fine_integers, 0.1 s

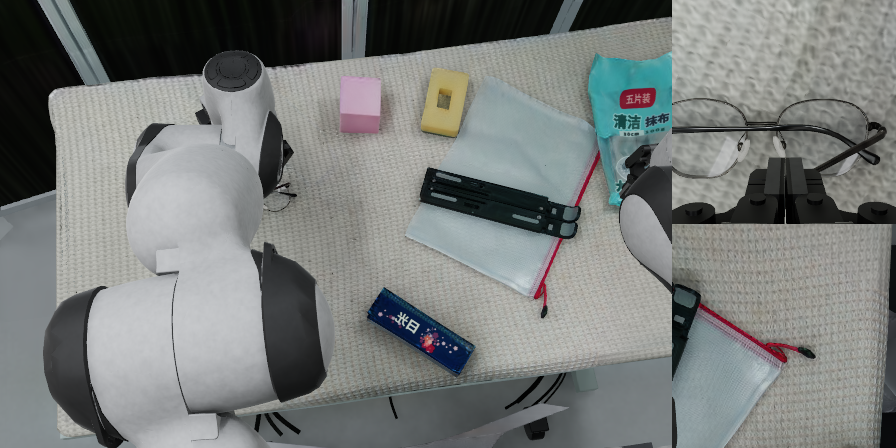R 321 -258 291, -3 -1 -100, -100 2 3, 85. L 542 223 81, -2 0 -100, 41 -91 -1, 1. Camera 44 170 1180, 35 -5 -93, -14 -99 0
32100,-25827,29098,21770,-22260,-272,8494,54156,22299,8149,-30678,-6599,279,120

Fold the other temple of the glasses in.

32099,-25828,29098,21769,-22260,-273,8492,53156,24056,6094,-30698,-6546,58,0
